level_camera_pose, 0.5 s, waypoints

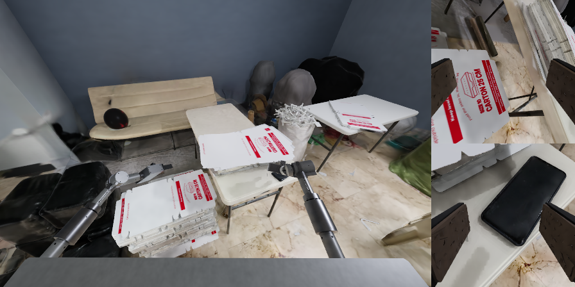R 389 695 586, 28 74 62, 93 -4 -36, 59. L -307 696 598, 50 50 70, 75 -66 -6, 78. Base. Camera 781, 0 63 77, 100 0 0
R597674397528574562593496464059 L423674399550550570575434494078 B500500500

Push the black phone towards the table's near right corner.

R597679390538558572590495456048 L439676401564532570548412497078
